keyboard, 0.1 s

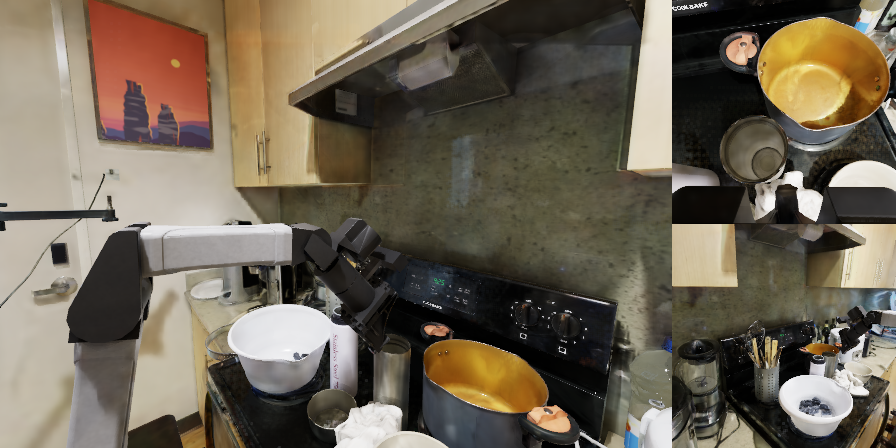R 72 292 481, 61 74 29, 44 -1 -90, 12. Camera 517, 0 12 99, 100 0 0

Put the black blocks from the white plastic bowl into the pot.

> d19 f4 s1 i1 e1 l1 x12
